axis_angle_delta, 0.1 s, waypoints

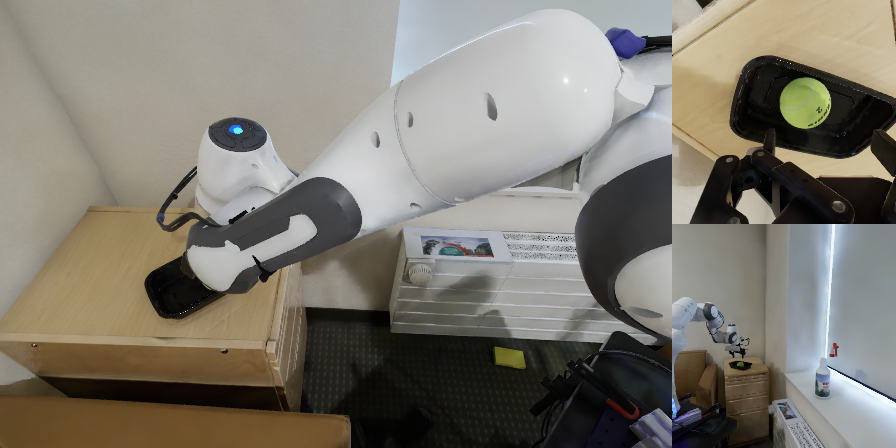R 788 254 71, 36 14 -92, -31 95 2, 88. Camera 299 371 605, 53 -47 -70, -67 -75 0

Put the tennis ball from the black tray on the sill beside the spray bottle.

position: 1.8 0.3 -0.9; rotation: -0.49 -0.77 -0.41 1.3
